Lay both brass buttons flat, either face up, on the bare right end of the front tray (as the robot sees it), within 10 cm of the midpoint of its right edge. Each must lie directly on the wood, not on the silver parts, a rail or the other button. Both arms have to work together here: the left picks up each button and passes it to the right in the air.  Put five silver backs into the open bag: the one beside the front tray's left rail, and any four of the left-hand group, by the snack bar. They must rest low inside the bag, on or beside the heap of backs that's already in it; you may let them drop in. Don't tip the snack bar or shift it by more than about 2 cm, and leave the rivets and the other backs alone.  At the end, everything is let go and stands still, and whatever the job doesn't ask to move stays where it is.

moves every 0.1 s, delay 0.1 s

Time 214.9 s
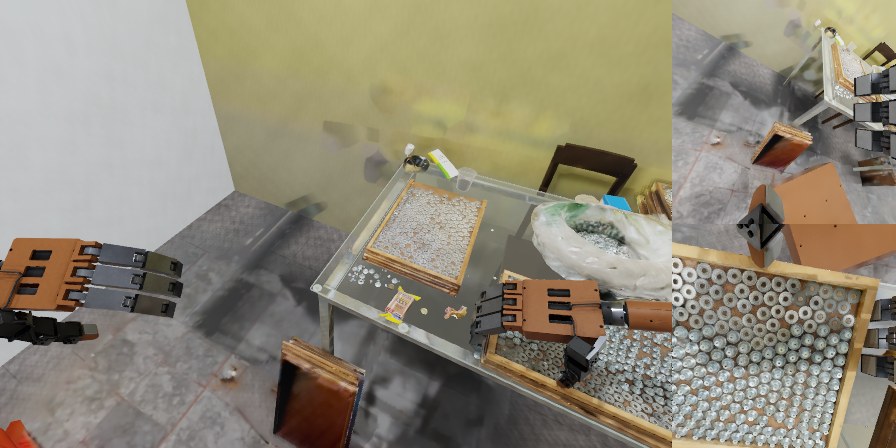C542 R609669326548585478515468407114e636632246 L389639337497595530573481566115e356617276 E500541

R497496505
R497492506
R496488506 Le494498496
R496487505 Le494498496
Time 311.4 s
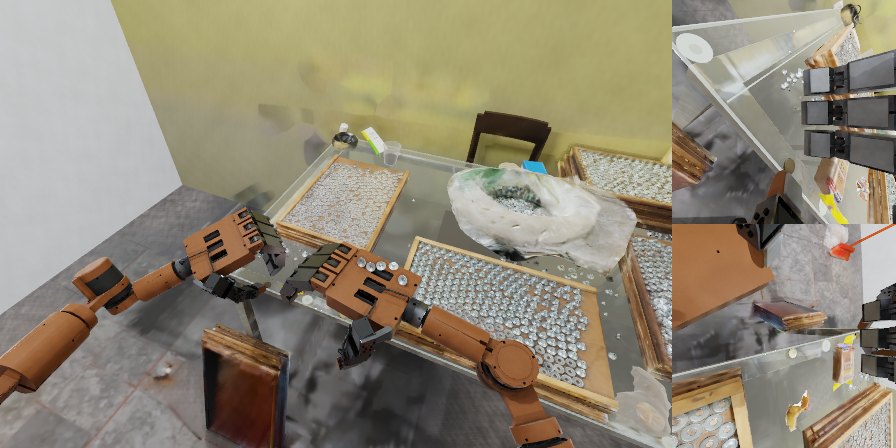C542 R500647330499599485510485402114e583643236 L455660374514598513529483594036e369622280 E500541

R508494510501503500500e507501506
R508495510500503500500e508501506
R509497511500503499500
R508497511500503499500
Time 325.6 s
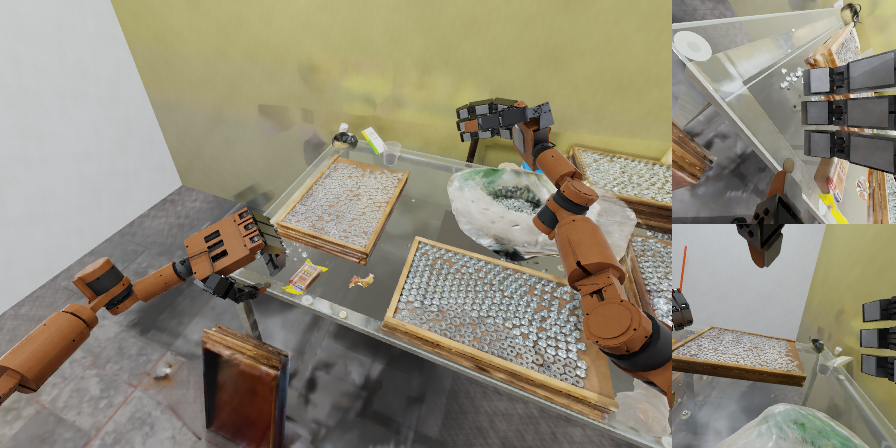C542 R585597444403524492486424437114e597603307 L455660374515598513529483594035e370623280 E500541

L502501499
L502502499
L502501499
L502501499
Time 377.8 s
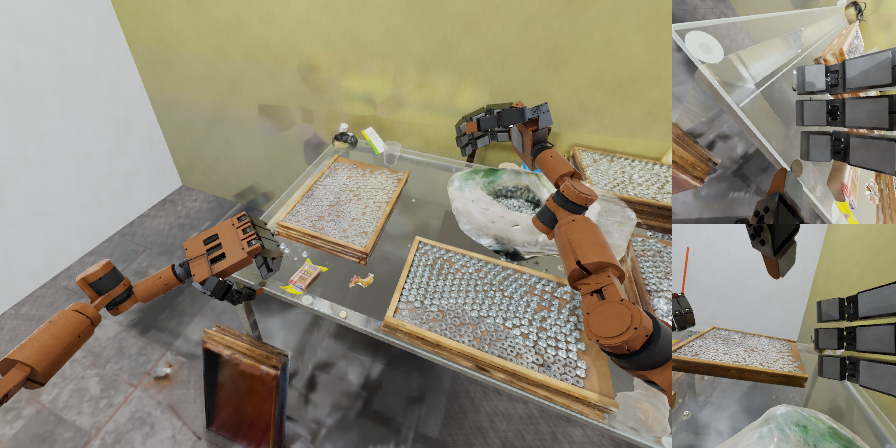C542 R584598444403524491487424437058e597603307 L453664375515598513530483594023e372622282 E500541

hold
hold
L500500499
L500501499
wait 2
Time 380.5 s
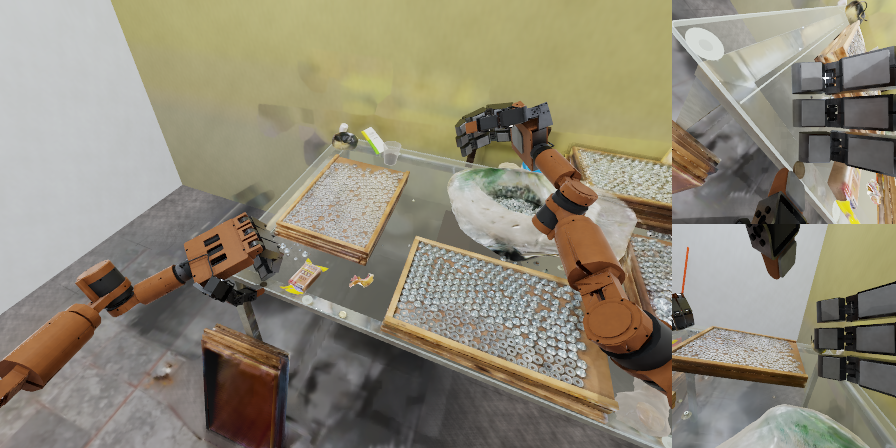C542 R584598444403524491487424437058e597603307 L453664375514598513530484594016e371622282 E500541

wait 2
L500497500
L500496500
L500496500
L500496500
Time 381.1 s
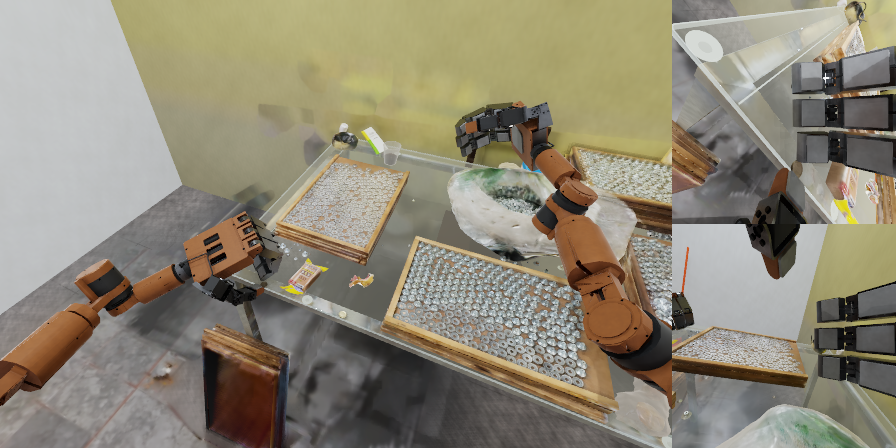C542 R584598444403524491487424437058e597603307 L453664375514598513530484594016e371622281 E500541

L500498500
hold
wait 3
L500500500500500500519
L500500500500500500519
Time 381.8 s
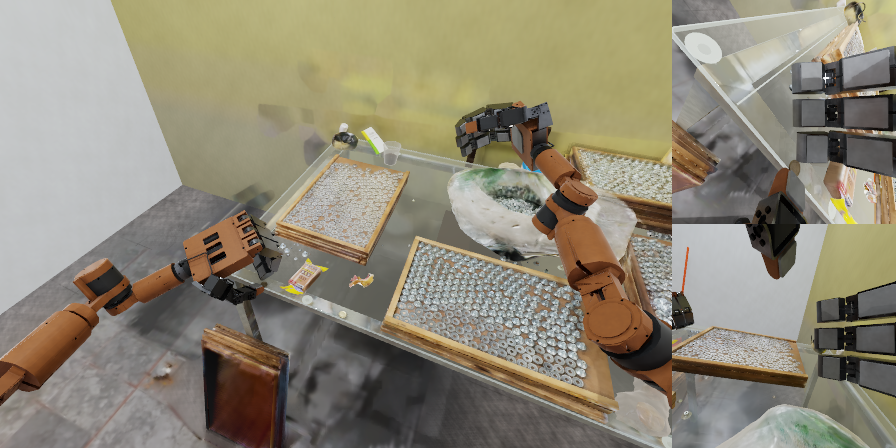C542 R584598444403524491487424437058e597603307 L453663374514598513530484594024e370622281 E500541

hold
hold
hold
hold
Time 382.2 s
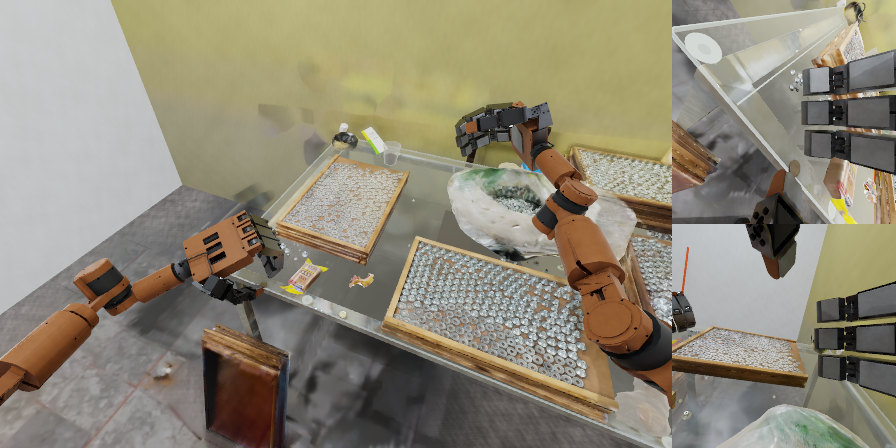C542 R584598444403524491487424437058e597603307 L453663374514598513530484594034e370622281 E500541

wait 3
L500500500
L501501500
L501502499
hold
L500502500
L500502500
L501503500
L500502500
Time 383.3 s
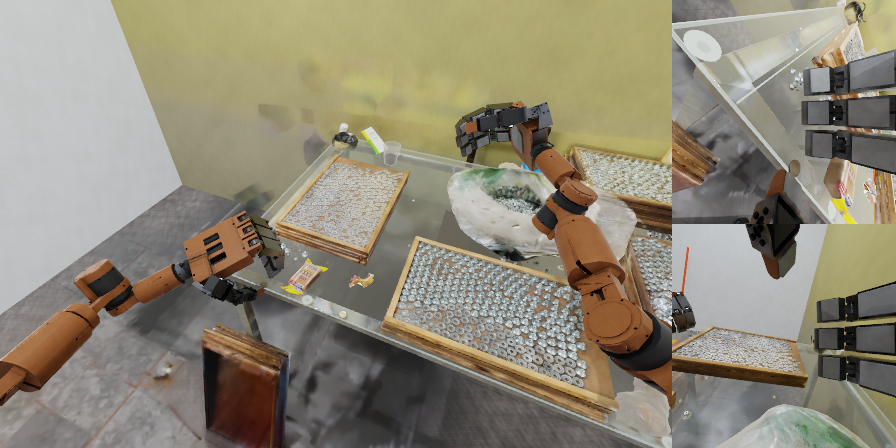C542 R584598444403524491487424437058e597603307 L454663374514598513530483594034e371622281 E500541

L500501500500500500495
L500501500500500500495
hold
hold
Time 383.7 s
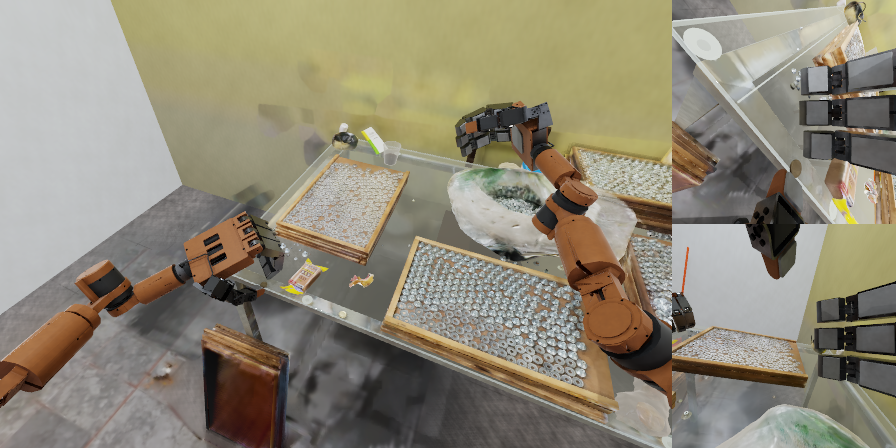C542 R584598444403524491487424437058e597603307 L454664374515598513530483594028e371622281 E500541

hold
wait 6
L501497500
L501495500
L501497500
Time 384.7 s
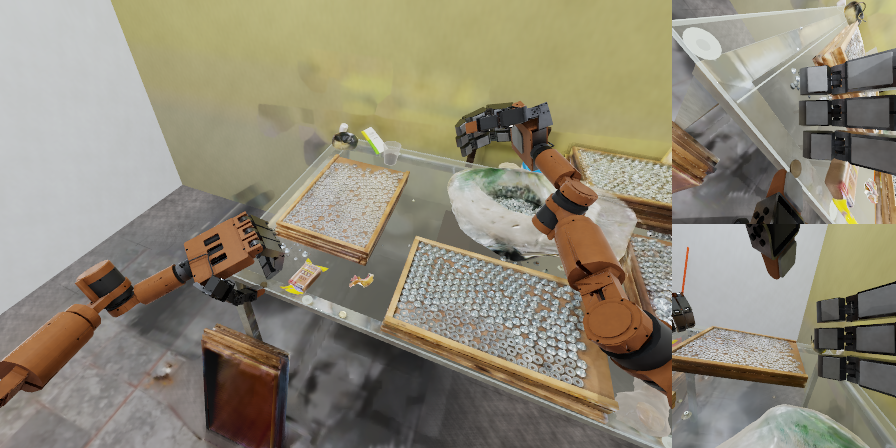C542 R584598444403524491487424437058e597603307 L454664374514598513530483594028e371623281 E500541

L501499499
L501500499
L501501500
L500502500
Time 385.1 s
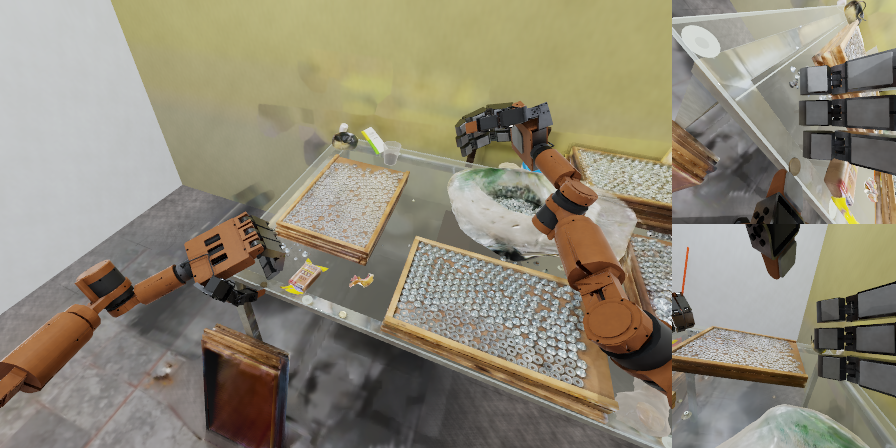C542 R584598444403524491487424437058e597603307 L454664374514598513530484594028e371623281 E500541

L500501500
L500501500
L500500501
hold
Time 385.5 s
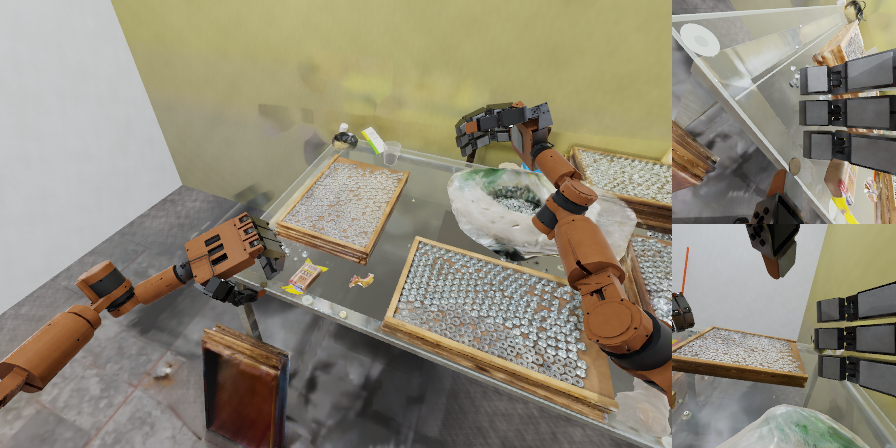C542 R584598444403524491487424437058e597603307 L454664374515598513530483594028e371623281 E500541

hold
hold
L501501500
L501501501
L500501501500500500495
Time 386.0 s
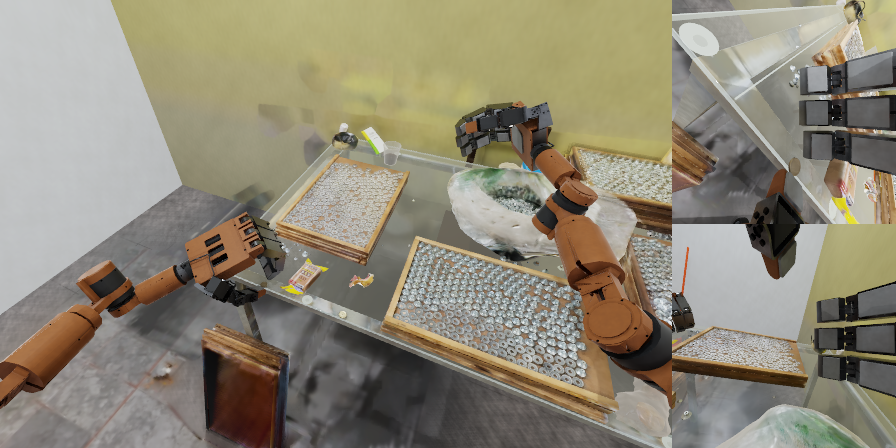C542 R584598444403524491487424437058e597603307 L455664374515598513530483594028e372623281 E500541

L500502500500500500495
hold
hold
hold
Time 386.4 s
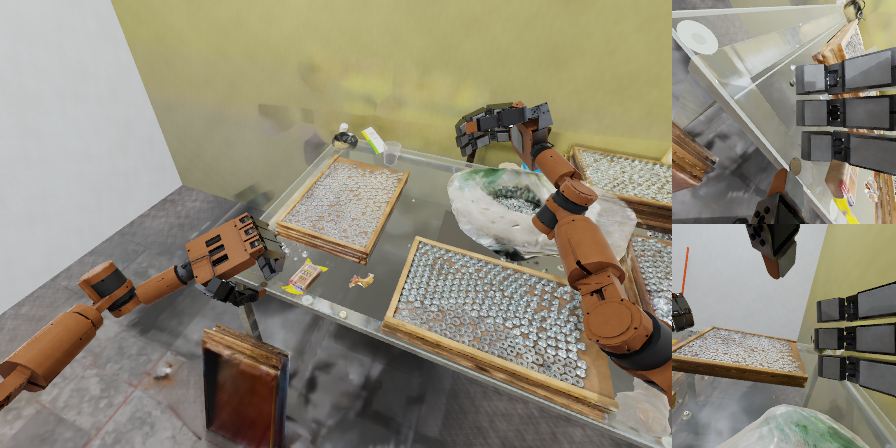C542 R584598444403524491487424437058e597603307 L455664374515598513530483594022e372623282 E500541

hold
L500499500500500500509
L500498500500500500509
L499499500
L498499501
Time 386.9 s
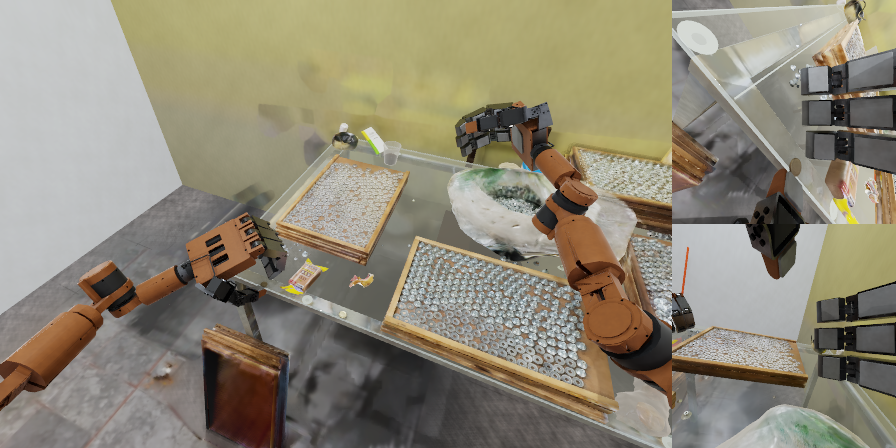C542 R584598444403524491487424437058e597603307 L455664374515598513530483594031e372623282 E500541

L498499501
hold
hold
hold
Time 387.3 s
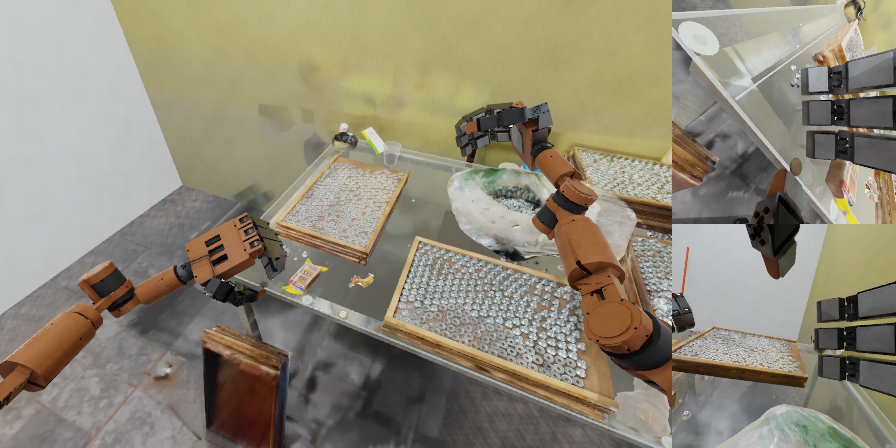C542 R584598444403524491487424437058e597603307 L454664374515598513530483594030e372623282 E500541

hold
hold
L500500500500500500494
L500501500500500500494
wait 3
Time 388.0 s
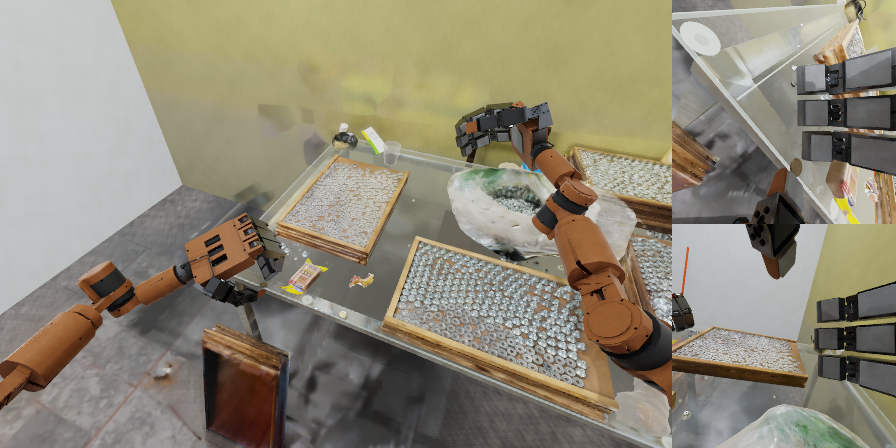C542 R584598444403524491487424437058e597603307 L454664374515598513530483594023e372623282 E500541

hold
L500499500500500500507
L499499500500500500507
L499500501
L499500501
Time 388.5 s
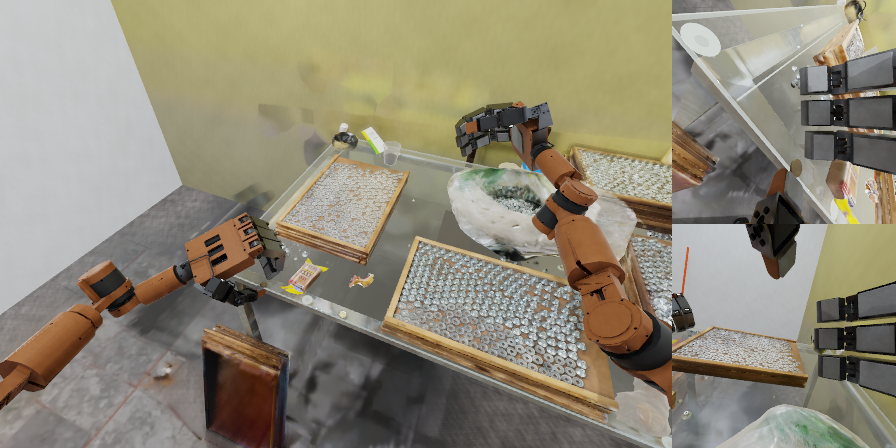C542 R584598444403524491487424437058e597603307 L454664374515598513530483594029e372623282 E500541

hold
hold
L499500500500500500495
L500500500500500500495
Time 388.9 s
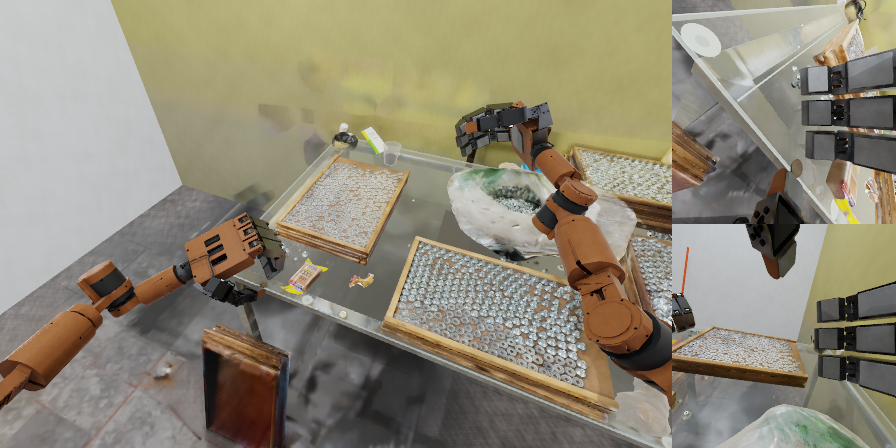C542 R584598444403524491487424437058e597603307 L454664374515598513530483594022e372622282 E500541

hold
hold
hold
hold
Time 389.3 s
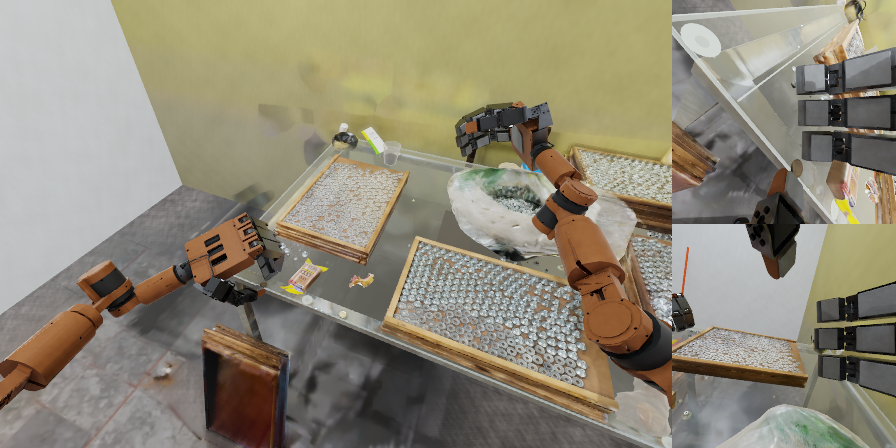C542 R584598444403524491487424437058e597603307 L454664374515598513530483594023e372622282 E500541

L500500500
L500501500
L500502500500500500495
L499502500500500500495
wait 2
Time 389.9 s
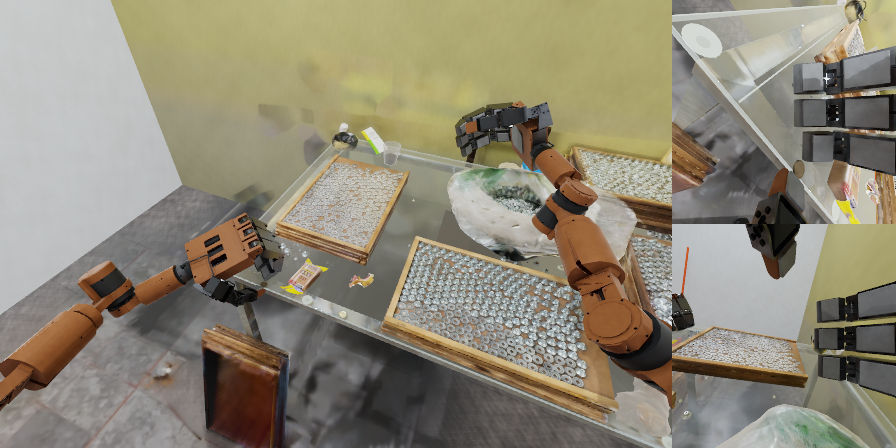C542 R584598444403524491487424437058e597603307 L454665375515598513530483594017e373622282 E500541

hold
hold
L501501500
hold
L500501500500500500496
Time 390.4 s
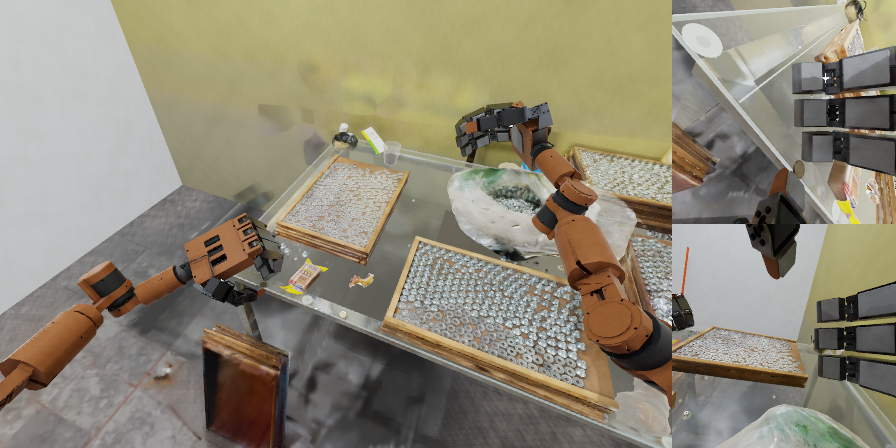C542 R584598444403524491487424437058e597603307 L454665375515598513530483594017e373622282 E500541

hold
hold
hold
hold
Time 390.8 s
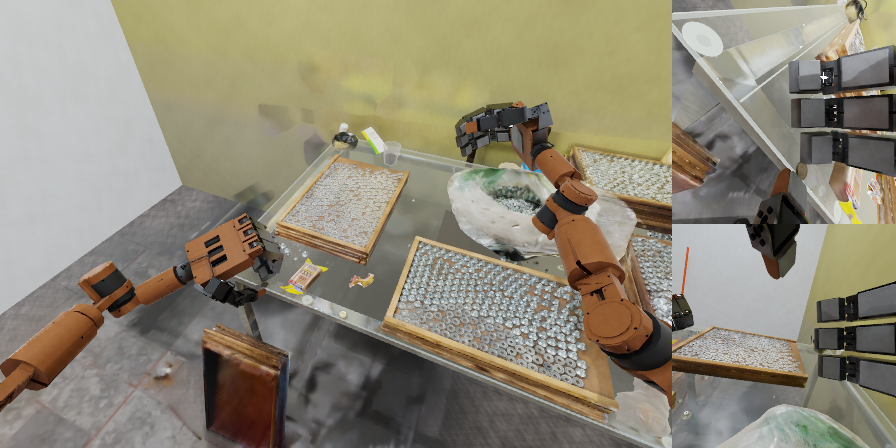C542 R584598444403524491487424437058e597603307 L454665375515598513530483594012e373622282 E500541

hold
L500498500500500500510
L500496500500500500510
L500495500500500500516
L500495500500500500515
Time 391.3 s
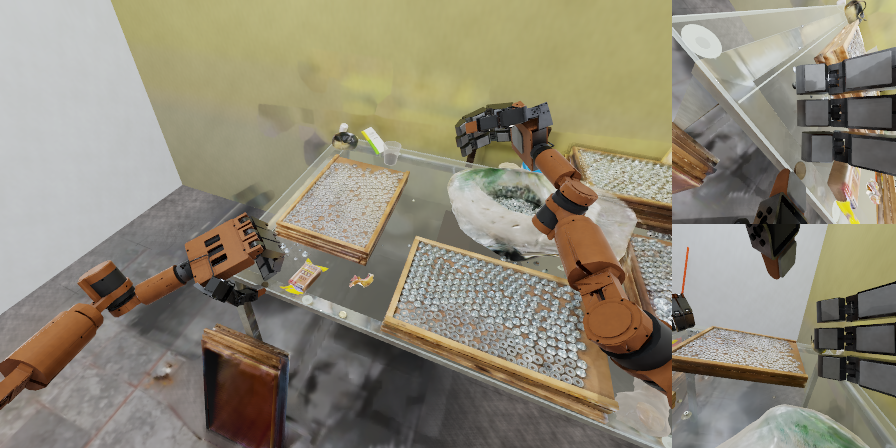C542 R584598444403524491487424437058e597603307 L454665375515598513530483594027e372622282 E500541

L502495499
L504495498
L502498499
L500501500
